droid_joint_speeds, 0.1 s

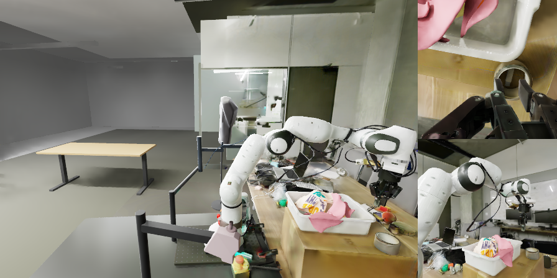R joints -15 25 0 -74 1 94 71, 642 -167 455, -8 0 -100, 99 9 -8, 20. Camera -115 -976 913, -1 98 -20, 100 1 0

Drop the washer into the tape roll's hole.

[0.02, -0.21, 0.05, -0.20, 0.00, -0.04, -0.15, 0.76]
